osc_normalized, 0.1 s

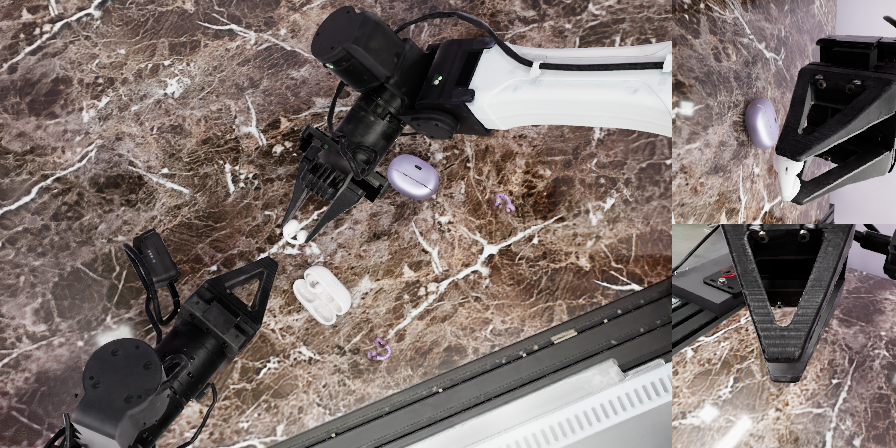R 250 79 119, -50 83 -24, 85 53 8, 26. L 215 133 134, 47 -80 -37, 7 -38 92, 23. Camera 124 88 753, 17 -7 -98, -38 -93 0

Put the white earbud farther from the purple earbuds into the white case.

[0.000, 0.000, 0.000, 0.000, 0.000, 0.000, 0.54, 0.016, -0.017, 0.021, -0.036, -0.040, 0.000, 0.51]
